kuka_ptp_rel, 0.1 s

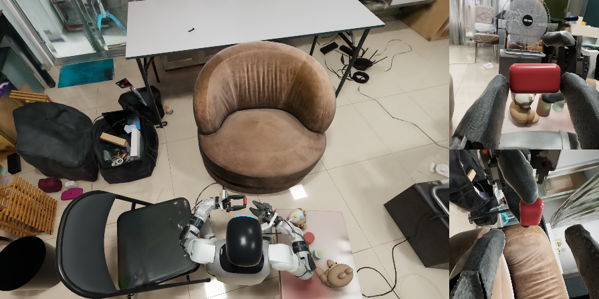R joints 6 -39 5 -10 -40 -51 2, 236 -63 575, 50 86 9, 13 -17 98, 50. L joints -22 29 -25 6 -46 1 -63, 257 -13 573, 5 -99 15, -99 -3 13, 39. Camera -171 46 1637, 56 3 -82, 5 -100 -1

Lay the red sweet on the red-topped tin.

R: PTP_REL {A1 -0.52, A2 0.86, A3 0.77, A4 -0.56, A5 -0.30, A6 1.24, A7 0.87}
R: GRIP(50.4)
L: GRIP(0.0)
